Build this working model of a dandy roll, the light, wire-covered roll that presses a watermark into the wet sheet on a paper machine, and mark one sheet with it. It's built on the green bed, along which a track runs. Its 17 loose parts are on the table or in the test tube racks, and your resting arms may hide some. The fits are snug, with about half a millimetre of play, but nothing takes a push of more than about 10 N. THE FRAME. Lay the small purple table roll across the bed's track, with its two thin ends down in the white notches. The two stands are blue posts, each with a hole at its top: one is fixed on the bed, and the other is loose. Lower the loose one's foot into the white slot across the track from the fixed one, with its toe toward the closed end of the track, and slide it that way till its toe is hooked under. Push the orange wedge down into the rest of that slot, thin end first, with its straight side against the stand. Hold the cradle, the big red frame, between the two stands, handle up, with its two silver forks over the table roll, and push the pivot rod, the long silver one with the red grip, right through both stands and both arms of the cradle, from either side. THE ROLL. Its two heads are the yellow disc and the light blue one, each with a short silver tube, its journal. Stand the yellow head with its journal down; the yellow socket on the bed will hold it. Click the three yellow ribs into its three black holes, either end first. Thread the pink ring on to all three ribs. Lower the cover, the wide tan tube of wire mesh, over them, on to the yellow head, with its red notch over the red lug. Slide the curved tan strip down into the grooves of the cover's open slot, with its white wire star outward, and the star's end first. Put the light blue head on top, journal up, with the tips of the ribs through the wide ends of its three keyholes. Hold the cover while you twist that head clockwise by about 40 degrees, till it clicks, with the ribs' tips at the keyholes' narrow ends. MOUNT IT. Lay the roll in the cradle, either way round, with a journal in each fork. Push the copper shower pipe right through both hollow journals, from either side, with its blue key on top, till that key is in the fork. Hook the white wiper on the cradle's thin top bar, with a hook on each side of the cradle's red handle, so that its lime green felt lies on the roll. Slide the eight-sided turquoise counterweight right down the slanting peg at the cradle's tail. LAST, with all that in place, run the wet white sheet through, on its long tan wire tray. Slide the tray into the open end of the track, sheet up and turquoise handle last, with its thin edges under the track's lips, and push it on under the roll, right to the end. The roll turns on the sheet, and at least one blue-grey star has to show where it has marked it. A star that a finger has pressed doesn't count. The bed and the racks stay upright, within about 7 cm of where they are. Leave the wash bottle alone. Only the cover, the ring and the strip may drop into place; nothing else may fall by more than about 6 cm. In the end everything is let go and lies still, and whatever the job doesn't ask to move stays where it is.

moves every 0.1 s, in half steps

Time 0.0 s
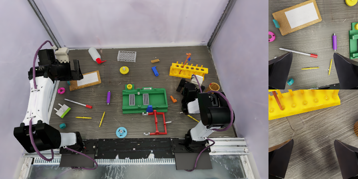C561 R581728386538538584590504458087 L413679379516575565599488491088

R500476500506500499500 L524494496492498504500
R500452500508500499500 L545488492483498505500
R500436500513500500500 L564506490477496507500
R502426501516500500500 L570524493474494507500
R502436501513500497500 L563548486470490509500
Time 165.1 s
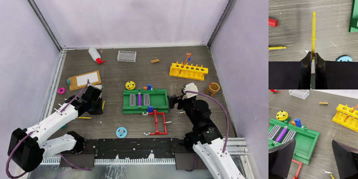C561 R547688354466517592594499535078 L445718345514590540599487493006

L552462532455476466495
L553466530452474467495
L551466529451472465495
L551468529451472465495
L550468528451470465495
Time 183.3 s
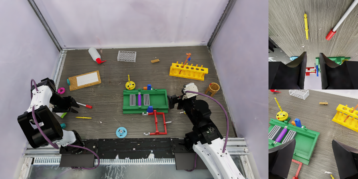C561 R547688354466517592594499535078 L409717345517599501506498600027

L464526487498504519500
L466528485496504517500
L466528485496504517500
L464528487496502517500
L468522489497502516500
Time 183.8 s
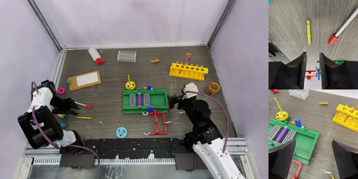C561 R547688354466517592594499535078 L408720343514599500506499600027

L471518492497502516500
L472512493497504516500
L475512493496504515500
L476512491497504513500
L476512491497504513500
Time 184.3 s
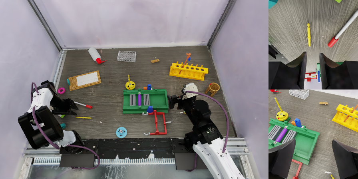C561 R547688354466517592594499535078 L407721343512599501507498600027

L479510491496502512500
L484506495498502509500
L490502497
L494502498
hold
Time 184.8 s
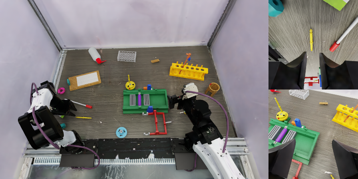C561 R547688354466517592594499535078 L404722342507600500508500600027

hold
hold
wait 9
L500512497500498500500
L497524495
L493534492500496503500
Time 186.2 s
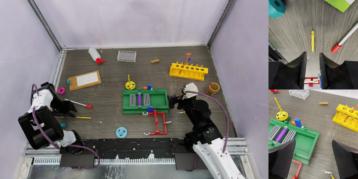C561 R547688354466517592594499535078 L404724341507600499508501600027

L490538497501496506500
L490536502
L491536505
L491532508
L492532507
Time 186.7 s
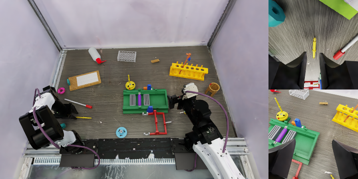C561 R547688354466517592594499535078 L404729340506600500507499600027

L493530505
L493528502
L493528502
L495528503
L494524501
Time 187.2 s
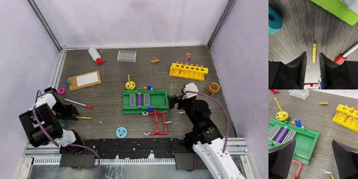C561 R547688354466517592594499535078 L404733340506600501507499600027

L494518501
L494512501
L496510499
L497510497
L498510496
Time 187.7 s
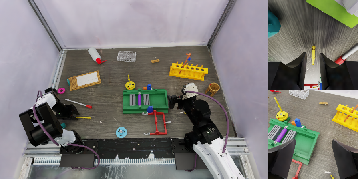C561 R547688354466517592594499535078 L404734340506600501507499600027

L498508496
L497504497
hold
hold
hold
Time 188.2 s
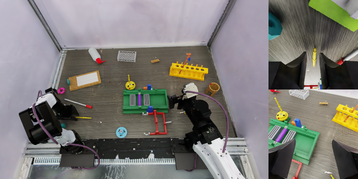C561 R547688354466517592594499535078 L403735340505600499506500600027

hold
L500500503501500498473
L500500503501500498473
L500500503501500498483
hold
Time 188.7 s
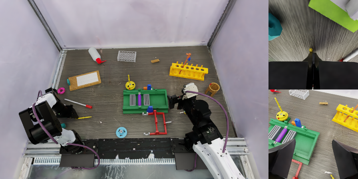C561 R547688354466517592594499535078 L403735340505600499506501600000

hold
hold
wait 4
L500480500
L499460502
L497442500
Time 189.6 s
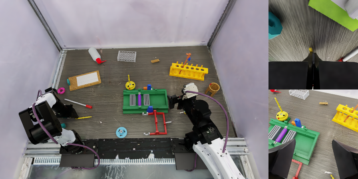C561 R547688354466517592594499535078 L403734341505600499506501600000

L497428500
L499424494
L502424488
L504446485494500498531
L507464482494500498531
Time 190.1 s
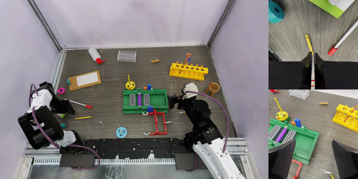C561 R547688354466517592594499535078 L402723343504600501505499600016

L507482482494502498526
L507486485
L503486490
L502486494
L501488496
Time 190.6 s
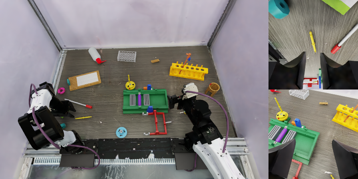C561 R547688354466517592594499535078 L403722341506600498506501600030

L500490500
L500496500
hold
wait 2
L500516497503488500500
L502532494501478498500
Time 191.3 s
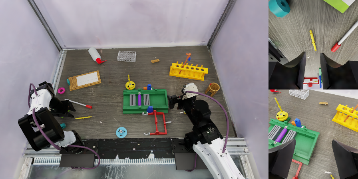C561 R547688354466517592594499535078 L403721340505600499505501600030

L503546490501468498500
L507556488501464498500
L503544497503470500500
L501538506504478501500
L496534512506486502500
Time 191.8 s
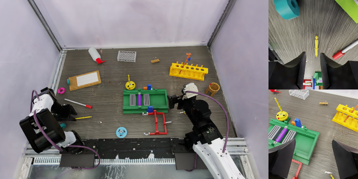C561 R547688354466517592594499535078 L404727338507600499492502600030

L498538509503490503500
L499538504502492501500
L502536501500492500500
L503536500498494499500
L504538498497494497500
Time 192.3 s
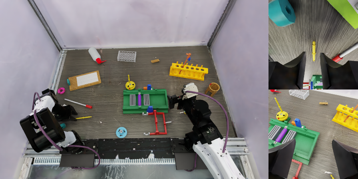C561 R547688354466517592594499535078 L403731338505600501490500600030

L504538498497494497500
L504534498497494497500
L504526498
L504520498
L505520497
